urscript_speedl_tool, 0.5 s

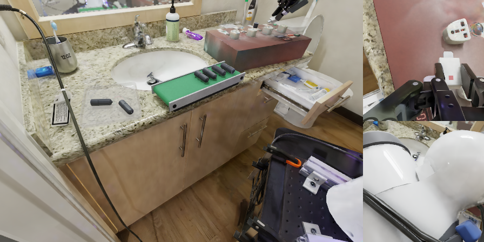R 391 175 796, -46 89 4, -17 -13 98, 24. Camera 354, 3 70 71, 100 -4 0

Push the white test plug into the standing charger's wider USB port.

speedl(in_tool([0.008, 0.082, -0.008, 0.04, -0.61, -0.41]), a=5)
rq_move(255)
